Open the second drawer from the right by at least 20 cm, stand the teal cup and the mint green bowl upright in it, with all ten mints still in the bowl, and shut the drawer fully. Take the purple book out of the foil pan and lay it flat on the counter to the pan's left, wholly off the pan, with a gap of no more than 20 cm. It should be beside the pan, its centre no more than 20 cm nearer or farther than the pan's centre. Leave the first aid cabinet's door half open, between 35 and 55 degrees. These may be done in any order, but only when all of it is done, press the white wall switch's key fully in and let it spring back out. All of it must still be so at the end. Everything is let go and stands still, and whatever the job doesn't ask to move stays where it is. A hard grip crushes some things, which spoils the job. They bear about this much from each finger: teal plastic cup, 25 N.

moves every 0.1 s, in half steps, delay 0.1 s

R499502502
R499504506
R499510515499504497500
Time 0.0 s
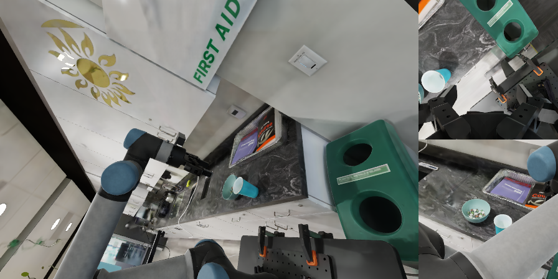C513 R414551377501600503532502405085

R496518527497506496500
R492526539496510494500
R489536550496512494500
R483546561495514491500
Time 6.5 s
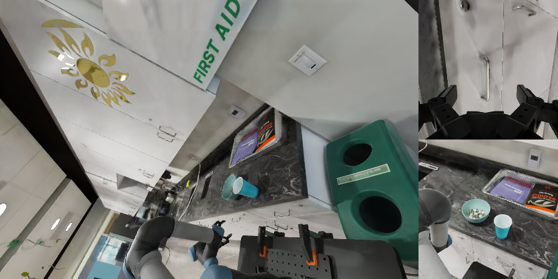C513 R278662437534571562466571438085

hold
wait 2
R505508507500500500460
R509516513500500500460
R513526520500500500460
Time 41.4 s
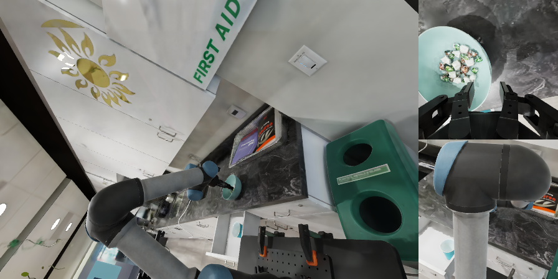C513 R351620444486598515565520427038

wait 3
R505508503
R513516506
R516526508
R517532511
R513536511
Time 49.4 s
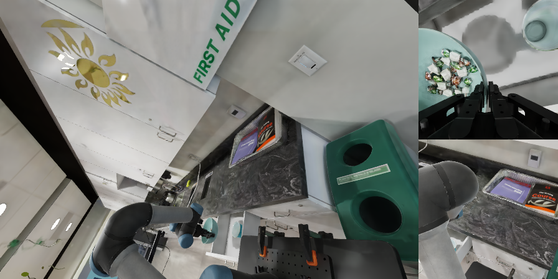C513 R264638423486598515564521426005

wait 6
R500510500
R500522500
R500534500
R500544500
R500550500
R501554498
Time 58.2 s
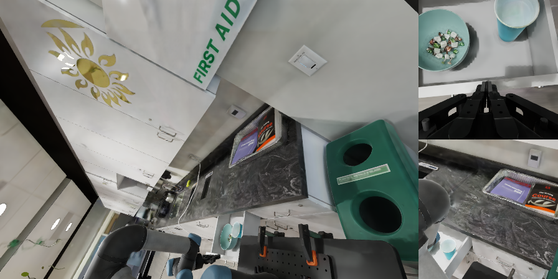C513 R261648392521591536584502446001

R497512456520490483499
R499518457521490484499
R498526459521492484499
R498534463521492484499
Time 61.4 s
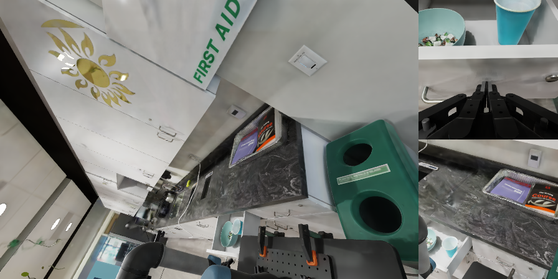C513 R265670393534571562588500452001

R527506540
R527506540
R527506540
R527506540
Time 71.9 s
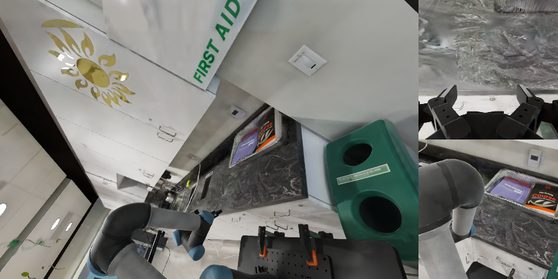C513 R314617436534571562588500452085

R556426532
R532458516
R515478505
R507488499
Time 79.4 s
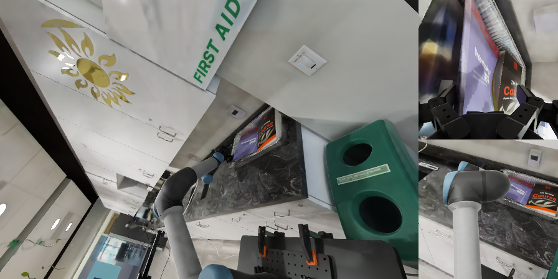C513 R385617510588547510548412494085

R497494501496498494490
R497498501499500497460
R497498501498500499460
R497498501500500500460
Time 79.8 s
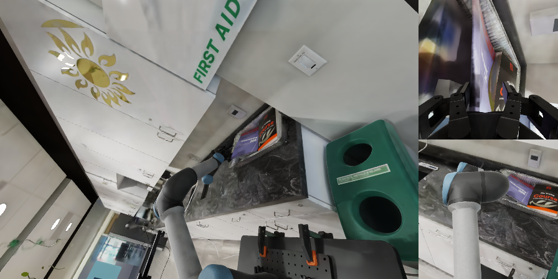C513 R385617510589545510545411496042

R497498501500500500460
R500500500500500500461
R500500500500500500474
R500500500500500500485
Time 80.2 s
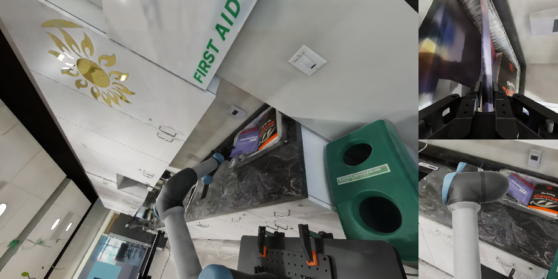C513 R385617510589545510545411496015

R500500500500500500485
R500500500500500500485
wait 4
R500494500
R499486502
R496472503
R494458504
R489436504
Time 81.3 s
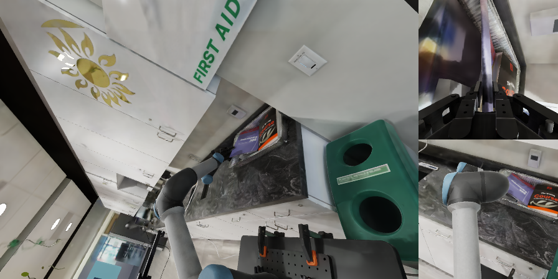C513 R385615510589545510545411497015

R487418505
R474400498
R465386494
R461390489
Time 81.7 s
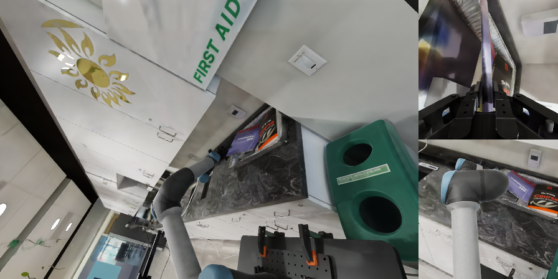C513 R382606510589545510545411497015

R461398488
R467414490
R471426490
R477440493
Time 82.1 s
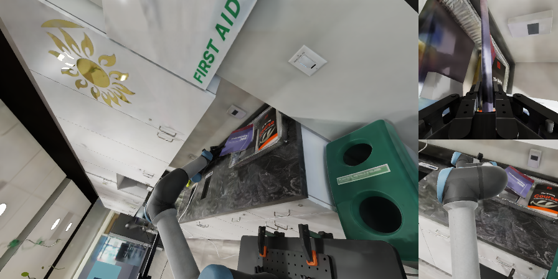C513 R378598509589545510545411497015

R481448493
R487460496
R492468498
R496474500
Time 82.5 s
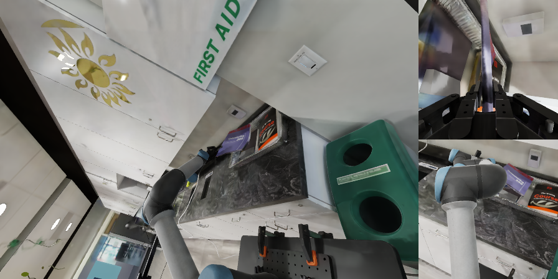C513 R376594508589545510545411497015

R497478501
R499482502
R499482502
R500484500
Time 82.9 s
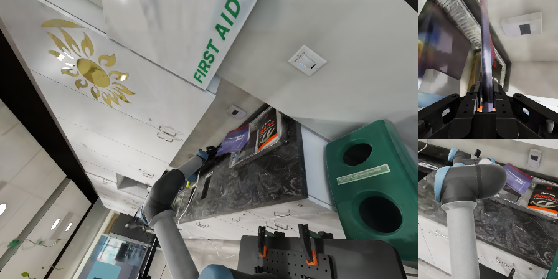C513 R376593508589545510545411497015

R500488500
R500492500
hold
hold
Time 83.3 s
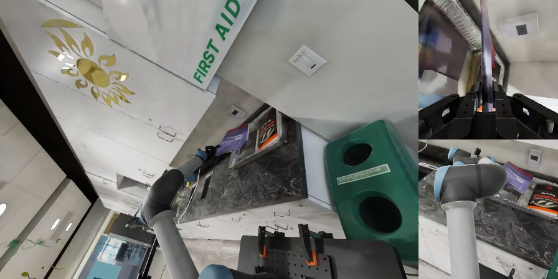C513 R376591508589545510545411496015

R500504500
R500506500
R500506500
R488504501502490501490
R476504504501480503490
R464504505503472504490
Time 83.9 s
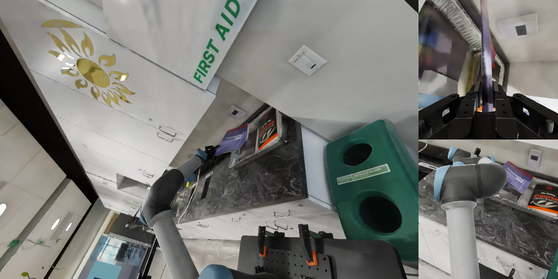C513 R375591508588545513546411497015

R464502505503472504490
R460500505503468504490
R458500504503466504490
R455500505504464504490
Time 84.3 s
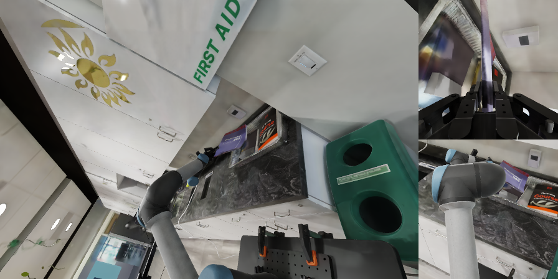C513 R370592509585546525547412502015

R461500503503468504490
R458500504503468504490
R457498506503466504490
R453498506504464504490
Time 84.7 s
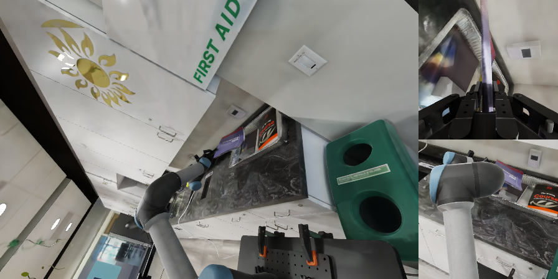C513 R365592510580547537548413507015

R460498505504468504490
R457498506504466504490
R457498506504466504490
R453498506504464504490
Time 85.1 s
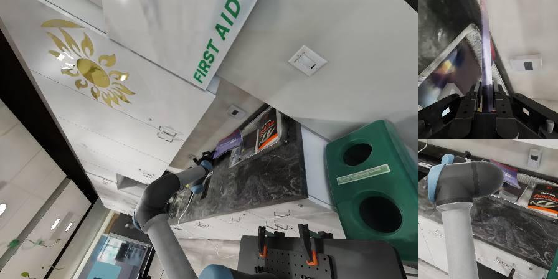C513 R361592510574548547548413512015

R460498505504468502490
R457498506504466502490
R455498505503466504490
R453498506504462504490
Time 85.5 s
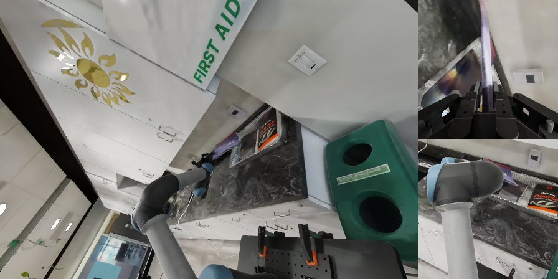C513 R356592511566548558547414517015

R458498504503468504490
R457498506504466504490
R455498505504466504490
R453498506504464504490
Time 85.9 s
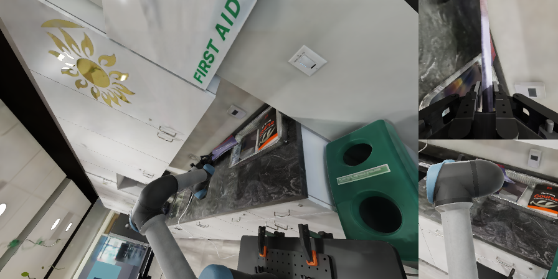C513 R350592512556548567546414523015

R460498505503468504490
R460498505503466504490
R460498505503466504490
R455498505504464504490
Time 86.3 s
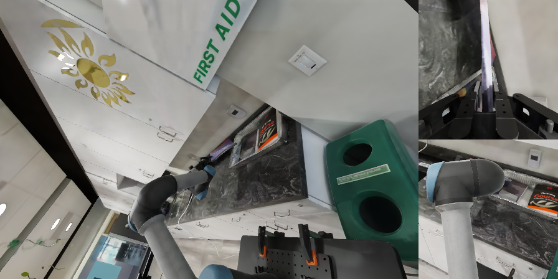C513 R345592512545548575544415528015

R462498504505468503490
R460498505505468503490
R458498504504466504490
R455498505504464504490
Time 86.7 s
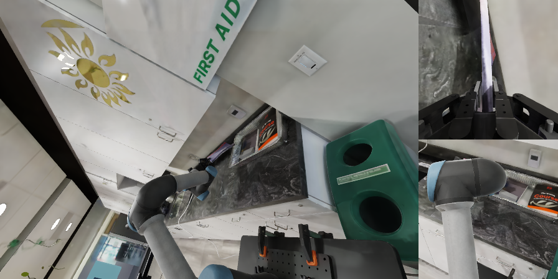C513 R340592513534547582541415532015

R462498506503468504490
R460496505503466504490
R458496504504466504490
R455496505504464504490
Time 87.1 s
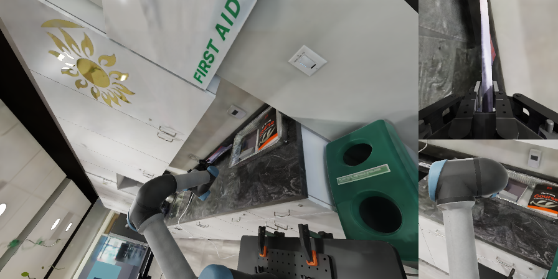C513 R334592513519546587537415537015

R462496504504468504490
R460498505504468504490
R458500504505466503490
R455502505505464503490
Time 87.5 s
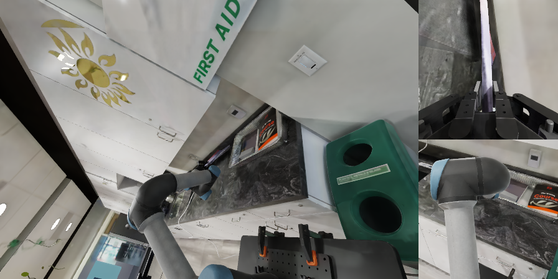C513 R328591514506545589533415541015

R465502503504472502490
R464512505503472504490
R466520506501474503490
R466526506501474503490
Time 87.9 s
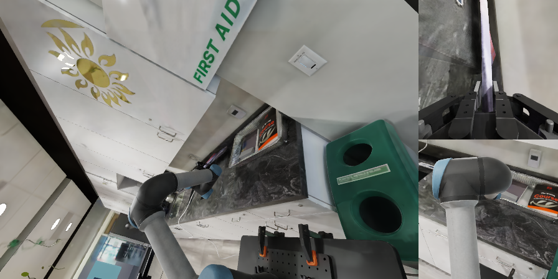C513 R324591514496543590529414542015

R467534508501478503490
R469538509501480503490
R471542510501484503490
R478536509502488501490
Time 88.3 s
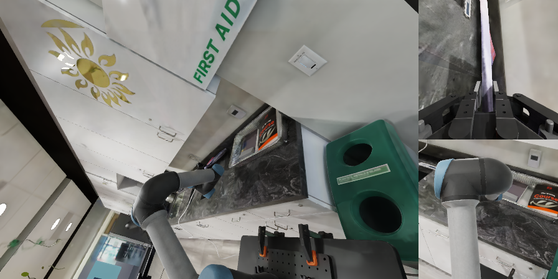C513 R320595515487543589526414545015

R482540509502492501490
R487542509500494500490
R487548509
R487548509
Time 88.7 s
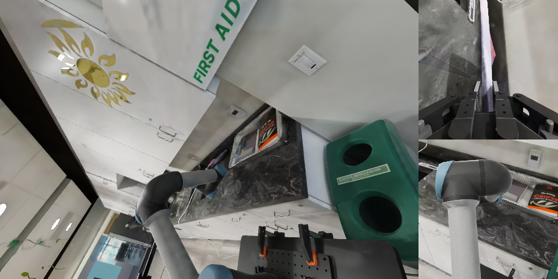C513 R318598516485542589525414545015

R486550511
R486552511
R486552511
R488552512
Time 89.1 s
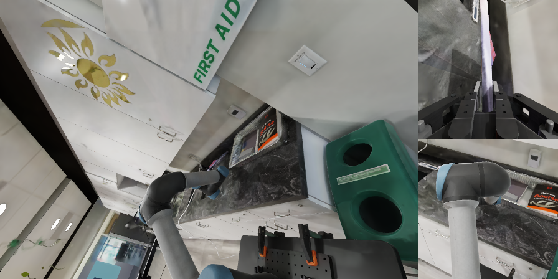C513 R316604517484542589525414545015

R488552510
R488552510
R488550510
R489546508
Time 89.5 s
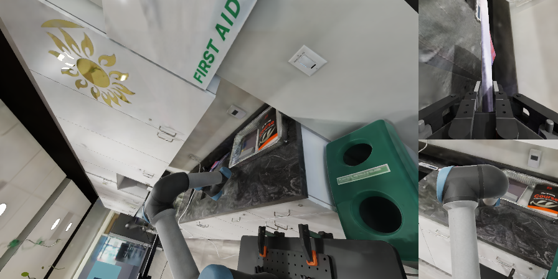C513 R315609519484542589525414545015

R490540506
R491534505
R492538503498498504540
R494544504496498504540
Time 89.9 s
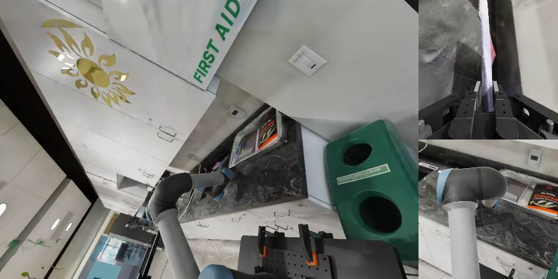C513 R314612519484543589525414545015

R494548504493498505540
R494552504491500505540
R496556503490500506540
R496558503488500505540
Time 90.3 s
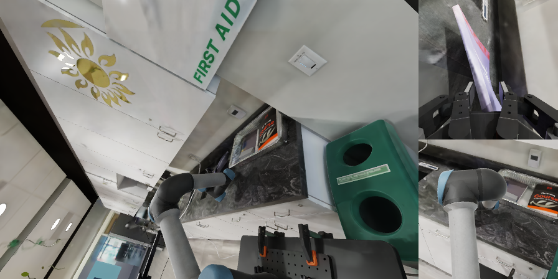C513 R313617520483544588526416548053

R496560503488500505534
R496560503488500505530
R499560502488500505526
R499560502488500505515
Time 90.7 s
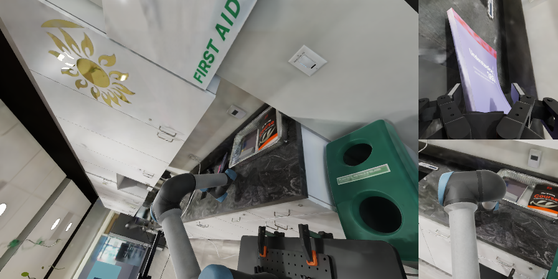C513 R313623520482548586528419551083

R499562502488500505500
R499560502488500505500
R498550490491500505500
R498538477494500504500
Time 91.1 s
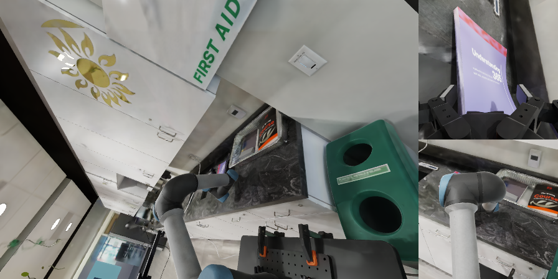C513 R312628520481550584530421554085

R498526463
R498520459
R498514454
R496506454
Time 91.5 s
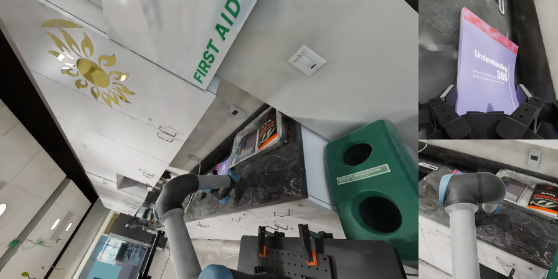C513 R312630516481551584530422554085

R495504451
R495502455
R501486443
R507468432
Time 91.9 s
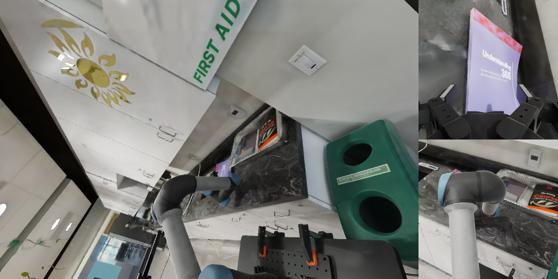C513 R312630510481551584530422555085

R518446418501498498465
R528430407504496497465
R549418395515490492465
R566410388525486486490
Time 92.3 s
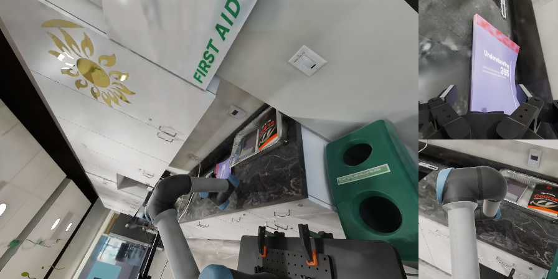C513 R314623501481550584529421554075

R581406381534482481475
R590404377538480477490
R593402374541478476500
R570426403532484480500
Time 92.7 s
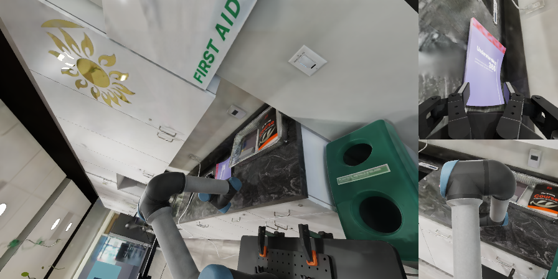C513 R326610486477538590517411542050

R570426403534482481500
R574424400535482479500
R581416390537480478500
R577422398535482479500
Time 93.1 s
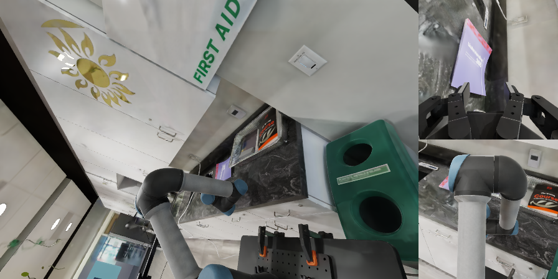C513 R335601474473526593507405529050

R568430407532484480500
R555442425526488484500
R544454437522490486500
R535464451516492490500
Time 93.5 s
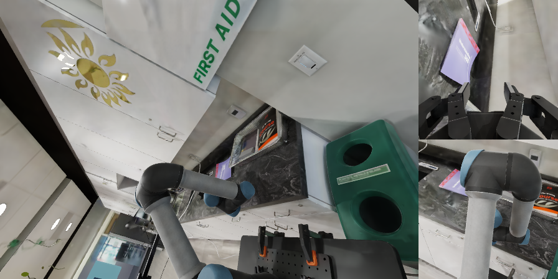C513 R342593464470517594498402518050

R528472462512492493500
R518482473507494495500
R511490483504496497500
R507496490
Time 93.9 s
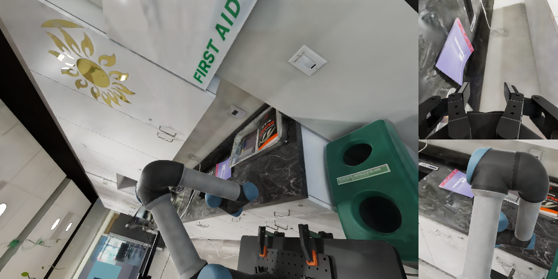C513 R344590461468514594496401513050

R503500495
hold
hold
hold
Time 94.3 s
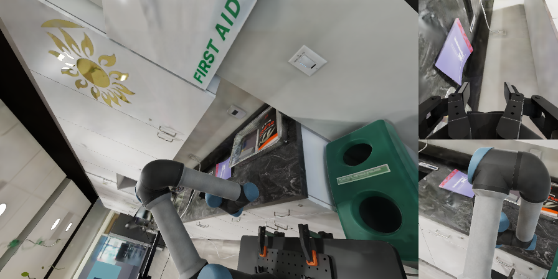C513 R345590460468514594495401513050

hold
R515498505502502501500
R554484522507510504500
R619464543516522508500
R698438564526536511500
R783412573538550514500
R744426558532544511500
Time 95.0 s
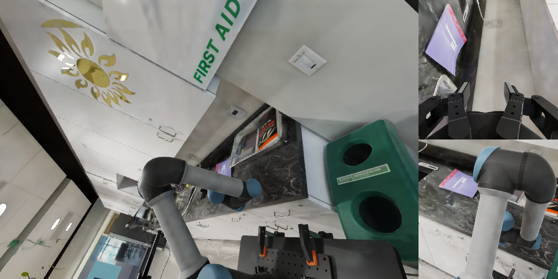C513 R365583467479503598500400504050

R804408543540552513500
R731432525530538511500
R801410504541546511500
R734432495532536507500
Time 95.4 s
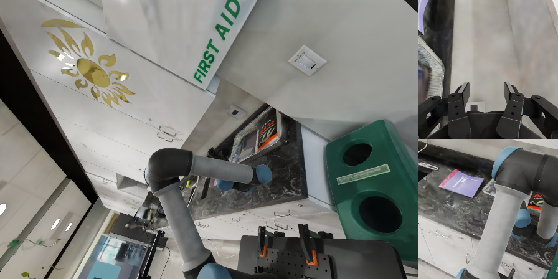C513 R393574471496490599504401490050

R812408464544546506500
R743430464534536503500
R815406421547546501500
R744428431538534501500
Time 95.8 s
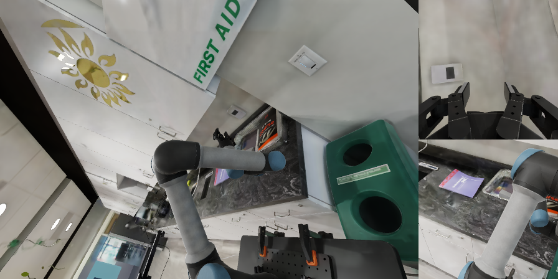C513 R426563467513474596502404473050

R810404378548542497500
R737428398537532498500
R790408342546540492500
R718432369535530493500
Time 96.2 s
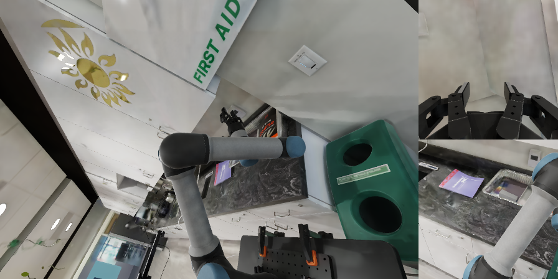C513 R464551453529455585494411455050

R758414311545536486500
R695438349535526488500
R723424291540530482500
R665444336529524486500
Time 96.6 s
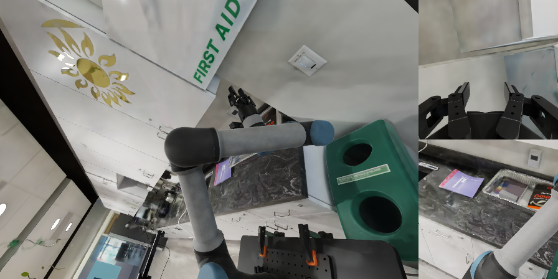C513 R490541432536440572483420442050

R684434285535526479500
R636454333526520484500
R645446293528522478500
R641446268528522474500
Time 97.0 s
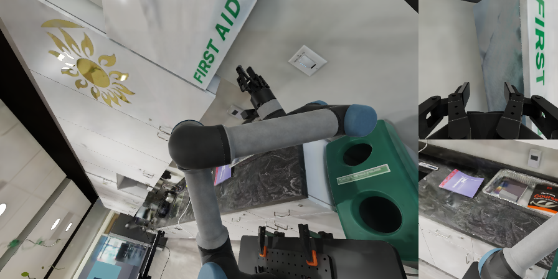C513 R509534409537429560470430436050

R609458311521518479500
R598462305520518478500
R579468327517514479500
R559476357512512484500
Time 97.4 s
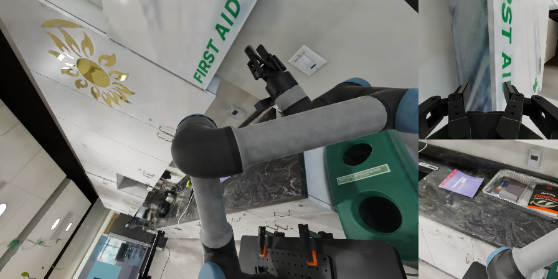C513 R522528386534421551459439433050

R541486400508508488500
R525494441505504494500
R513500469
R507504486
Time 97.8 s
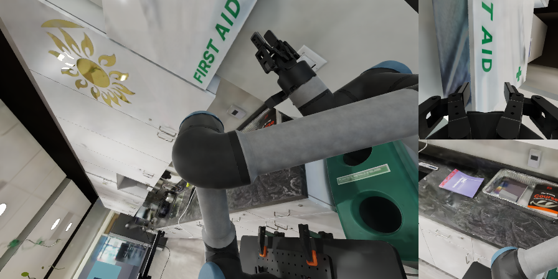C513 R525526376532418548454442432050

R505504494
R504506497
R504504497
R503504499
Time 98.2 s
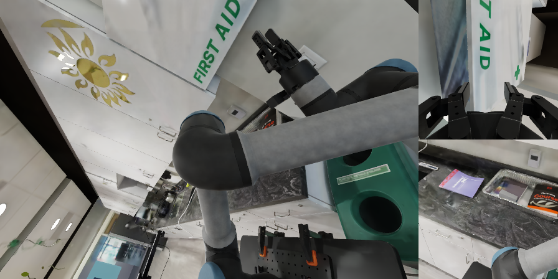C513 R526527375532418548455443432050

hold
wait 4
R503496513
R509492522
R514488531
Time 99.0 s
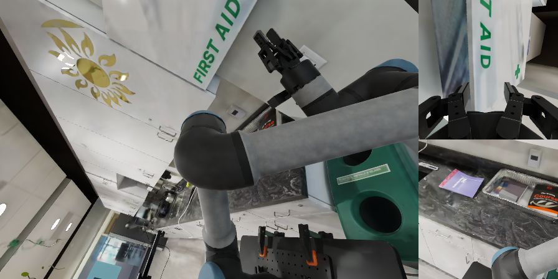C513 R526527376532418548455443432050

R519472538
R524456543
R525444544
R527436545
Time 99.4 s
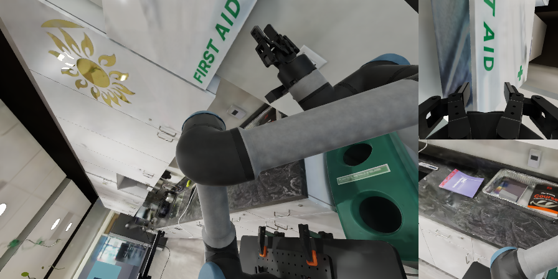C513 R529523381532418548455442432050

R523436540
R521438535
R514444529
R511450523
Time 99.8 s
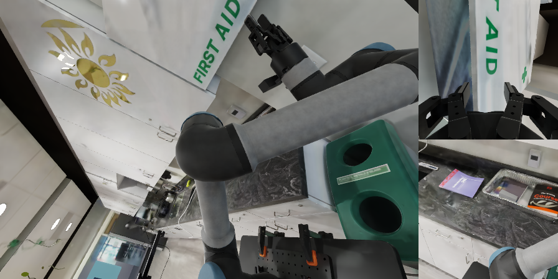C513 R532517385533418548455442432050

R505456516
R502460510
R495466502501504498500
R489472495501506498500
